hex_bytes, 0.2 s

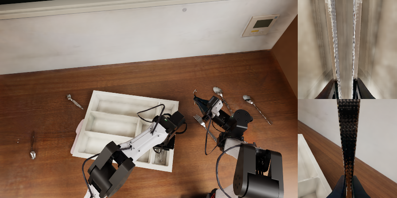R 184 725 358, -72 2 69, 67 -25 70, 8. L 43 899 211, 0 100 -4, 99 -1 -16, 21. Camera 917, -2 89 45, 100 2 0

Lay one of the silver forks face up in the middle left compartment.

800800800800800800FFF7F880B8007F77FE806960
